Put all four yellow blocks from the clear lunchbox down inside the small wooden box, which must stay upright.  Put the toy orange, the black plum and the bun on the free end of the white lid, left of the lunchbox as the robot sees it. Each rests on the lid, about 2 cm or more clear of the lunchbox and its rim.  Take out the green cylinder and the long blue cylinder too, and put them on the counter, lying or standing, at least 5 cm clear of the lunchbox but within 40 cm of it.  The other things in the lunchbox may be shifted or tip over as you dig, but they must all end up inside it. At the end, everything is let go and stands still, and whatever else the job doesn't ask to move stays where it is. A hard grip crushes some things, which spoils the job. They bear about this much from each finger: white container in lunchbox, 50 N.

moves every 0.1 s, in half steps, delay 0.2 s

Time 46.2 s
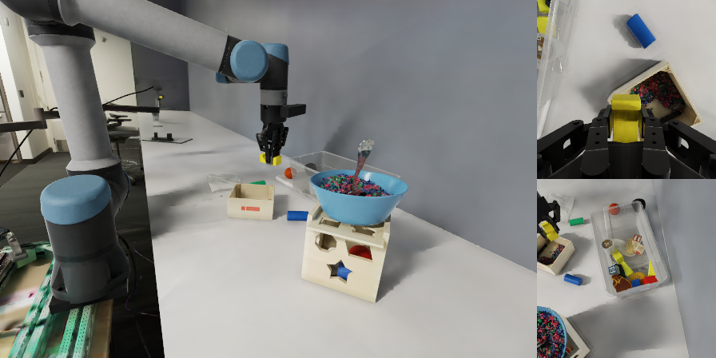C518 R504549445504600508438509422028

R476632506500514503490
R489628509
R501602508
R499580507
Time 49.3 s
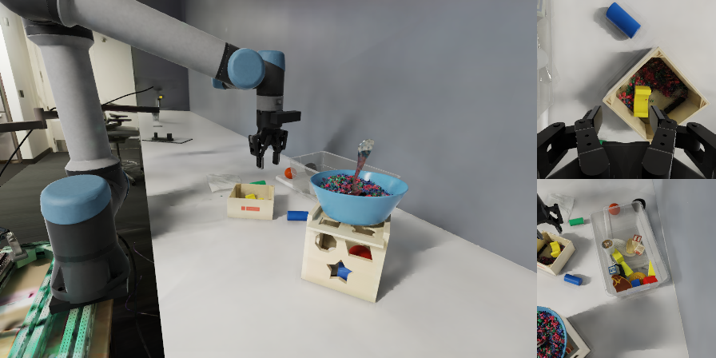C518 R507551447501600507428506431054

R651498538498478506500
R650498539499478507500
R645504538499480507500
R641508537499480507500
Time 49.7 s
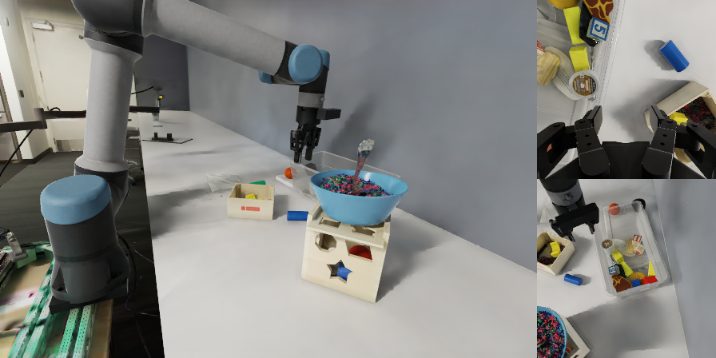C518 R534549454496600505437502422054

R604536528499484504500
R571560520500488503500
R527564508
R513550503
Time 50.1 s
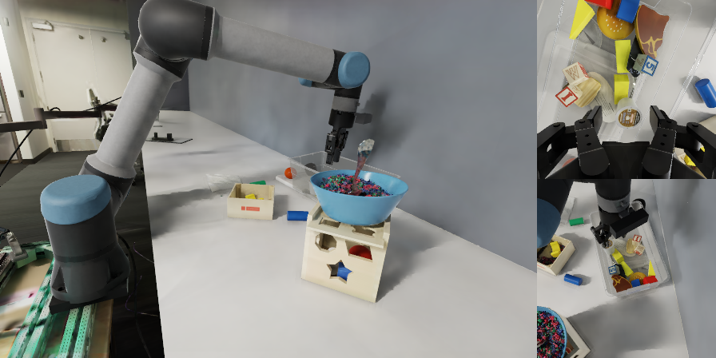C518 R557553460492600504446499416054

R500524500
R500512500
hold
hold
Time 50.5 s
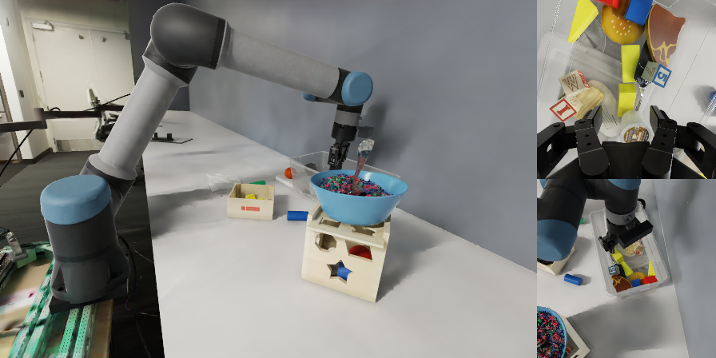C518 R559561461491600504448499415054

R500520500500500500494
R500538500497498500494
R497562500497498500494
R496568502
R493562502
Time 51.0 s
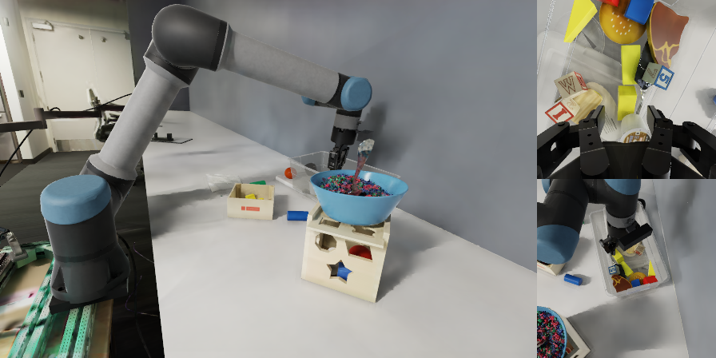C518 R559565461491600503448498414048

R496548502
R496536502
R496532502
R496520502
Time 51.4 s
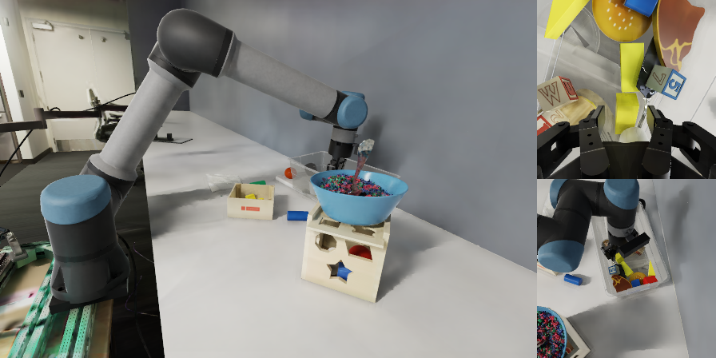C518 R558575461491600503449498414048

R497514500
R500504500500500500460
R500500500500500500460
R500498500500500500460
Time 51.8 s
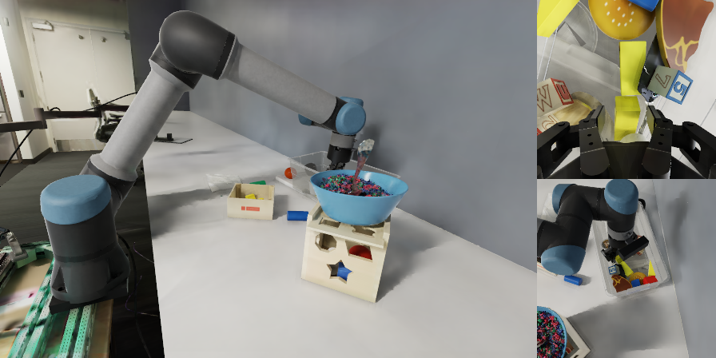C518 R558579461491600503449498414047

R500498500500500500469
R500500500500500500473
R500500500500500500473
R500500500500500500473
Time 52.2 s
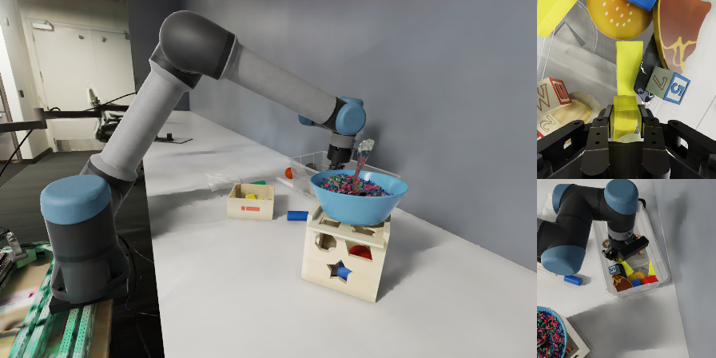C518 R558579461491600503449498414027

hold
R500482500
R503462500
R506430500
R508410497
R508414497
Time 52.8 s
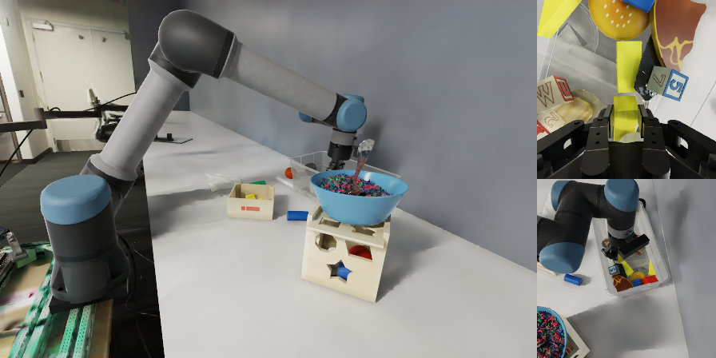C518 R558575461491600502449497414027

R507432498
R504462498
R501478499
R501490499
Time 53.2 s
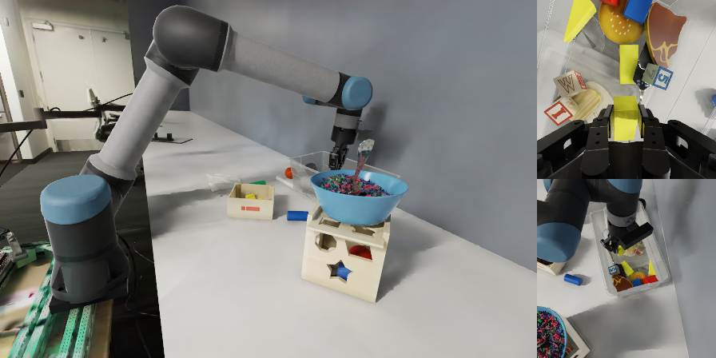C518 R559563461491600502449497414027

R501492499
R501492499
R501494499
hold
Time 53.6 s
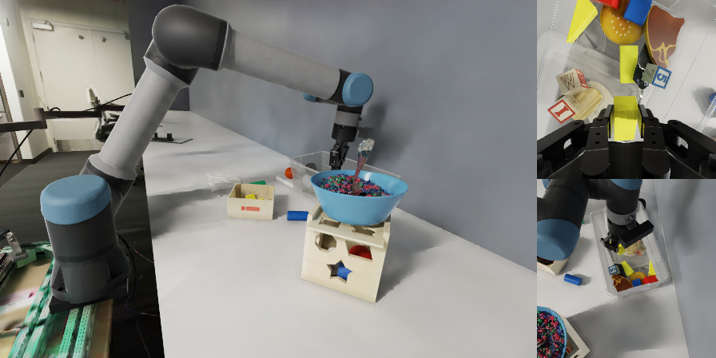C518 R559562461491600503449498414027

hold
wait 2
R501478499
R504456498
R497426495499498499490
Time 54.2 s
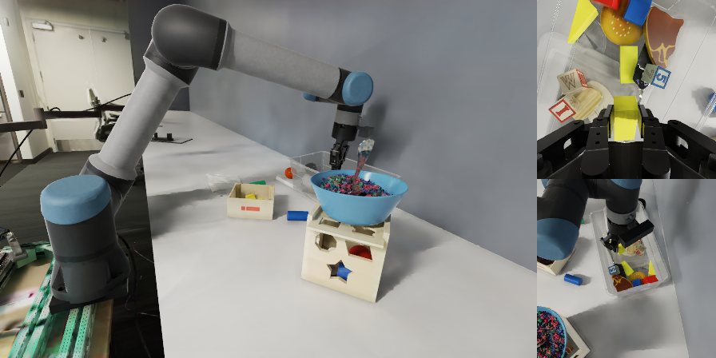C518 R559561461491600503449498414027

R487416491499496499490
R445436478497486495490
R410466469494478492490
R374492458491472489490
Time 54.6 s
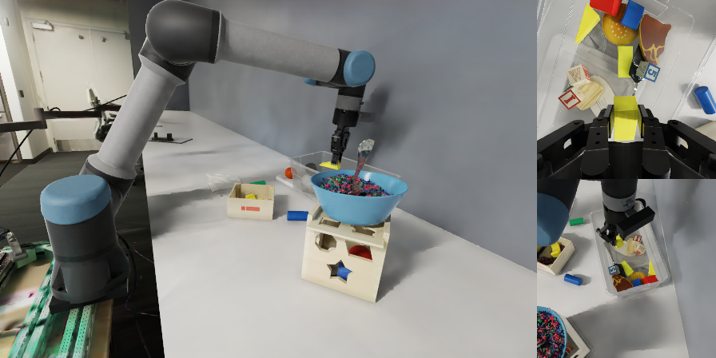C518 R558549460492600502450497413027

R367496457490470491490
R358500455490468491490
R360500453488466489490
R360502453487468491490
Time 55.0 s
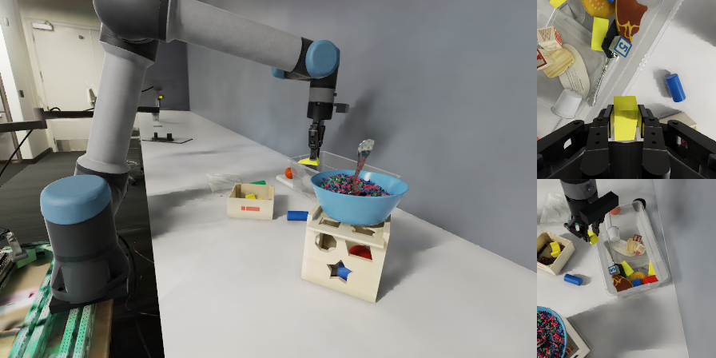C518 R536546452498600495466495406027

R360502453487468491490
R378512459488472495490
R396520464490476494490
R442562472494486498490
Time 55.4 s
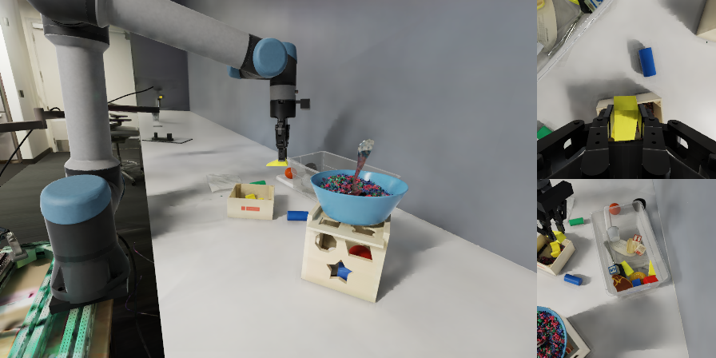C518 R511546443505599488485489402027

R472598475496492499490
R500626479
R504626480
R508602485
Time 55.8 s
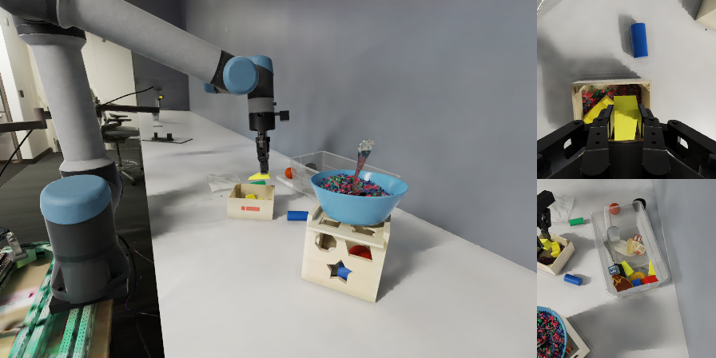C518 R501558438509598485493485401027

R505578488
R504552493
R501542493
R500526497
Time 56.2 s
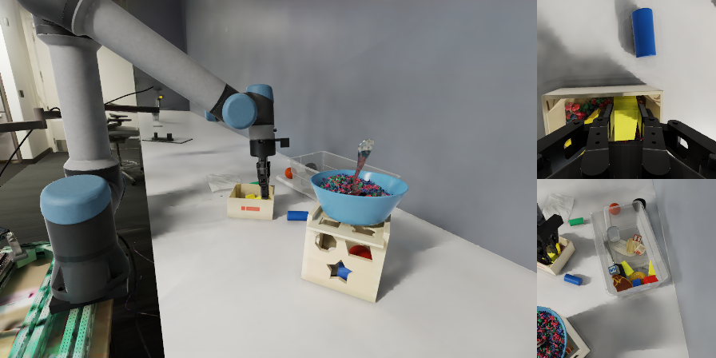C518 R502574435509598484493485401027

R499514499
R497508500
R497506500
R497506500
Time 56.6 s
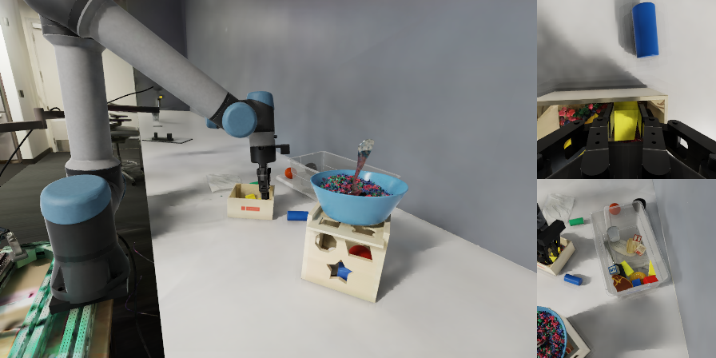C518 R503578435509598484493485401027

R499506499
R499504499
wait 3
R499502501500500500514
R499502501500500500510
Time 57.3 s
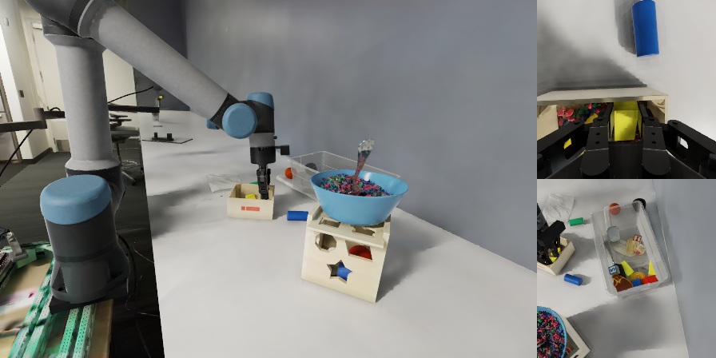C518 R502578435508598484493485401027

R499502501500500500510
hold
R499478504
R496458507
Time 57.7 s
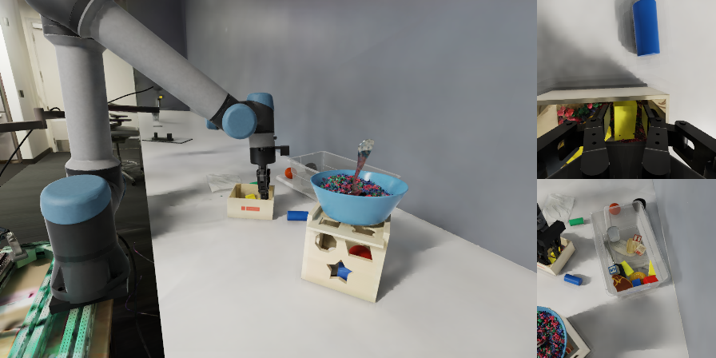C518 R502578435508598484493485401037

R504414517503498500500
R511388523503494500500
R549382535507482504540
R578400542512472508540
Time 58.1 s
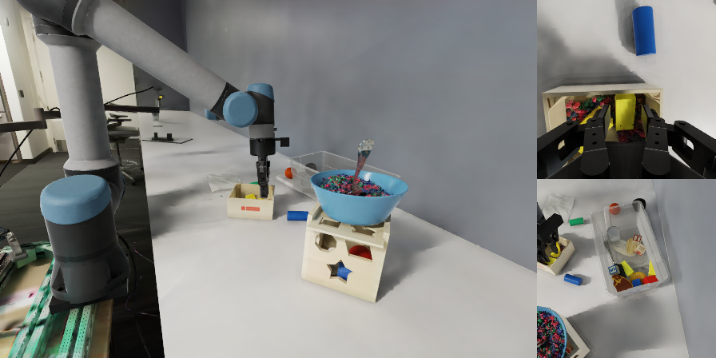C518 R502569436508599485494485401036

R615440543518464510540
R629468542518460510535
R638492540519458509524
R638496540519458509512
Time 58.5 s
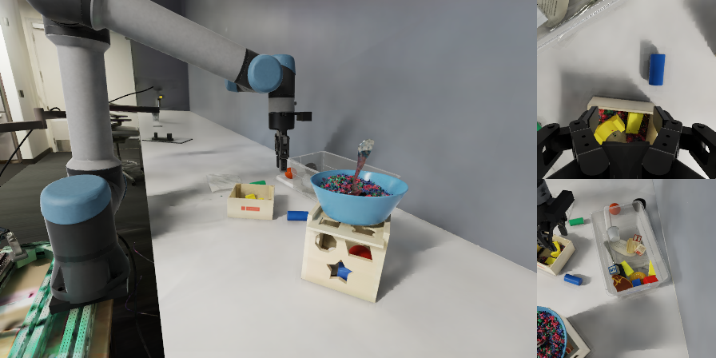C518 R514554443505600492509492401061

R638498537520458507500
R638498537522458506500
R633502537521458503500
R627508538521460503500
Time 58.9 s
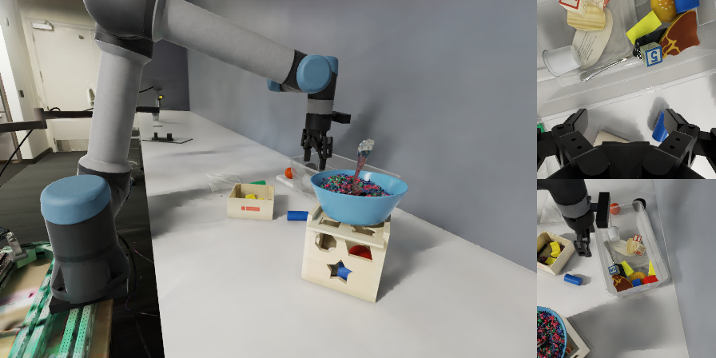C518 R542553451499600507538506408085

R594536532516470500500
R566560529510480501500
R527564518504492501500
R512548513
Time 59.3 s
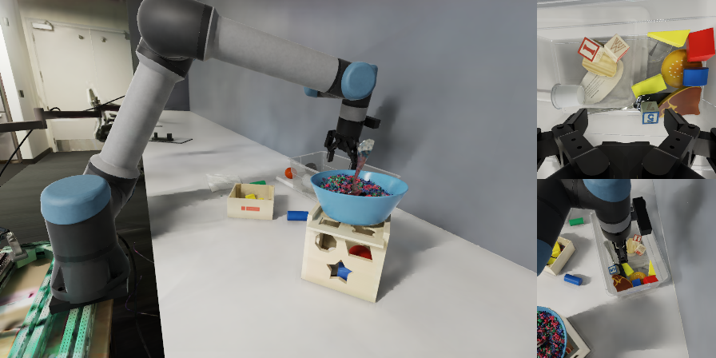C518 R562557457495598518557517420085

R500524506
R502510504
hold
hold
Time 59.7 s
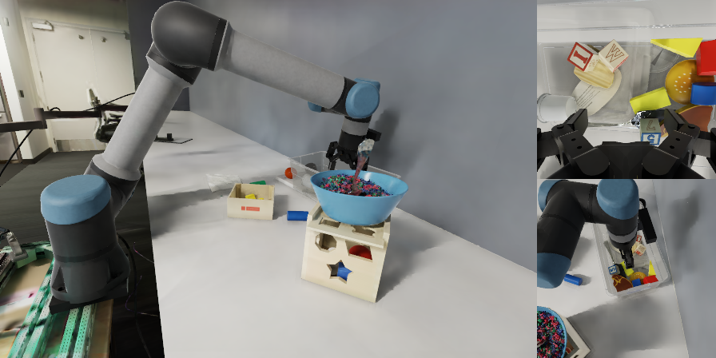C518 R565565460494598519559519422085

hold
R499516504501500499500
R498534509
R497556513500498497500
R495564514
R495558512
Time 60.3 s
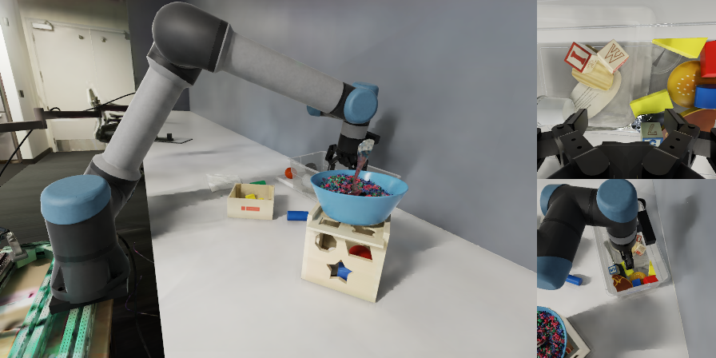C518 R564569460495598520559519422085

R496544507
R499530504
R499526504
R499516504
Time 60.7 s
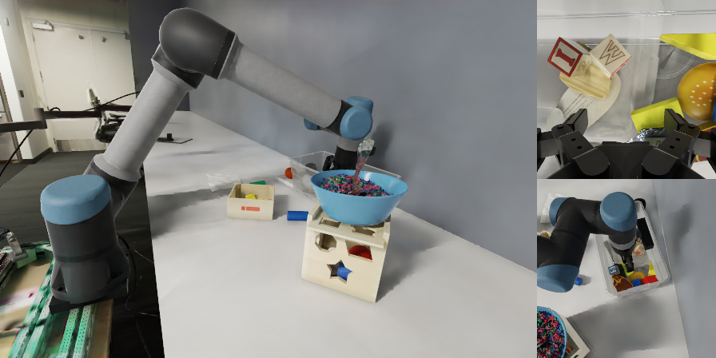C518 R564577462495598519560518422085

R499510501
R497504500
hold
R499502513
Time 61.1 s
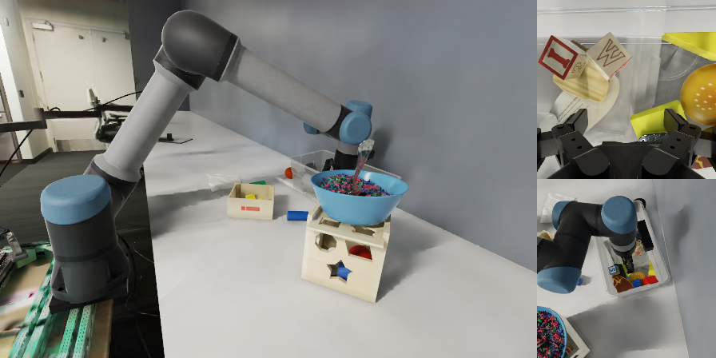C518 R564580463495598519560518422085

R500500524
R501498535
R501498535
R502498534
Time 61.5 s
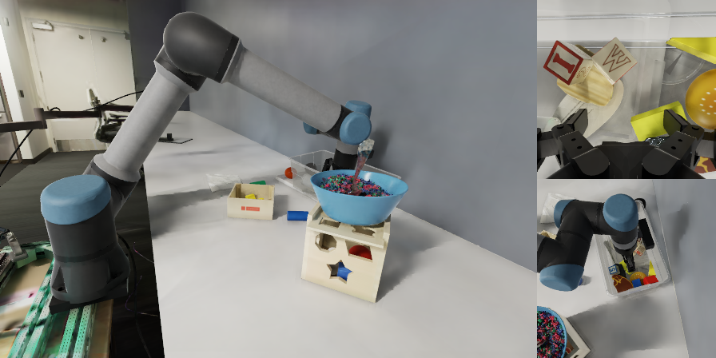C518 R564580465495598519560518422085

R502498528
R501498517
R501500508
R500480497
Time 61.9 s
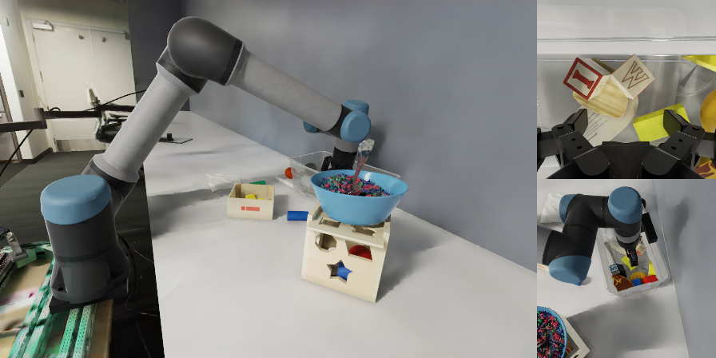C518 R564580471495598519560518422085

R501458493
R507436477497486495486
R515428465492472491486
R520448453485452487487
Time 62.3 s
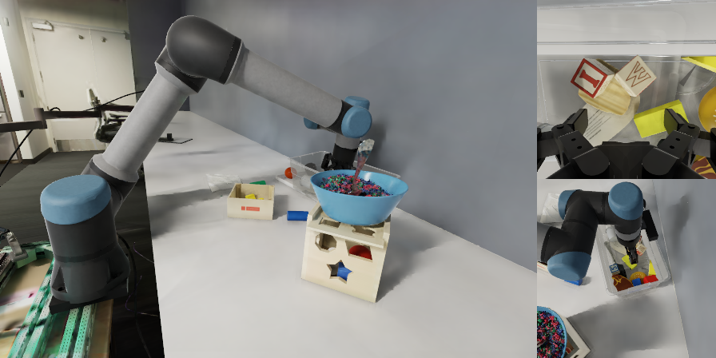C518 R564576470495598519561518423084

R521470452481444486500
R519488461484452488500
R514492472490466491500
R508492488496484496500
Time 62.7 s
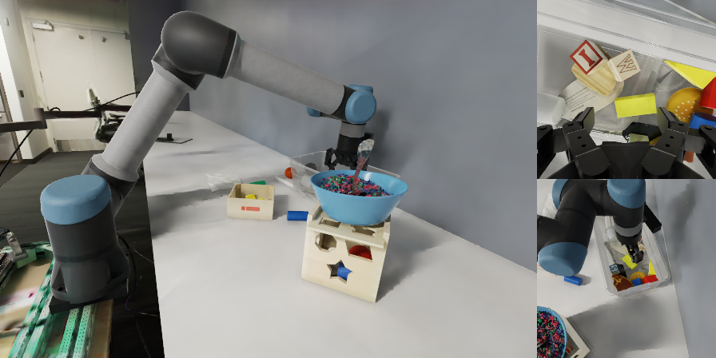C518 R567569463498600509581507442071

R502494494497492497500
R501492499
R501494499
R501494499
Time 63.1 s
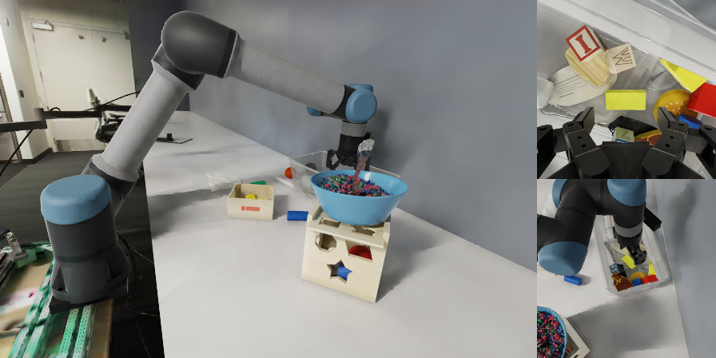C518 R568569461499600505587503451071

R501494499
R501494499
R501496499
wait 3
R502522504
R502546507500498500500
R501562508
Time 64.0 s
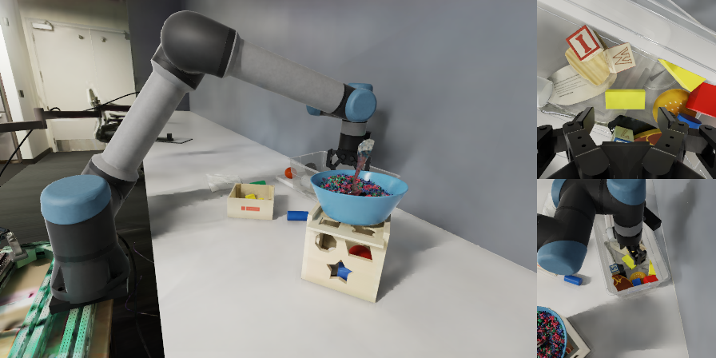C518 R569569460500600505587502451071

R499560504
R497552503
R497548503
R497536503
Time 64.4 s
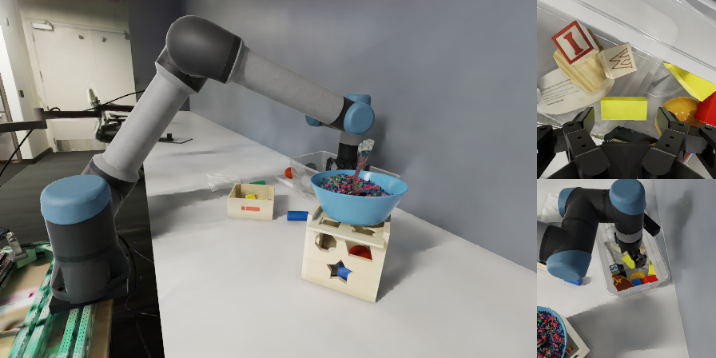C518 R569577461501600505588502452071

R496526502
R496514502
R496510502
R496508502500498503460
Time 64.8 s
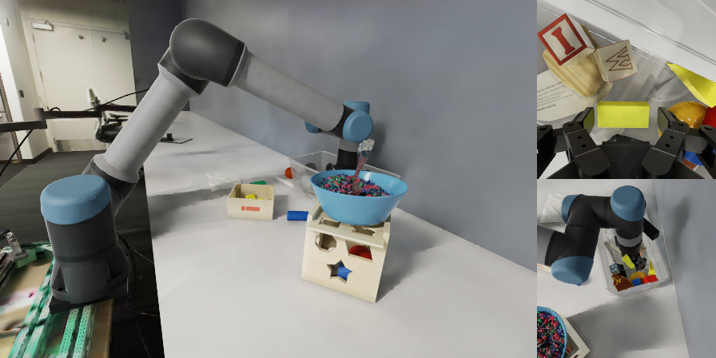C518 R569581461501600505588502452071

R496508502500498503460
R497508503500500500460
R499508501500500500460
R499508501499500501460
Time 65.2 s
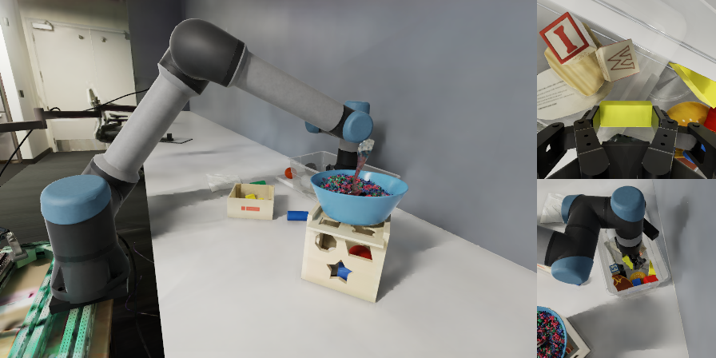C518 R569581461500600505588502452055

R496508502500500503460
R497508500
R497508500
R497488500
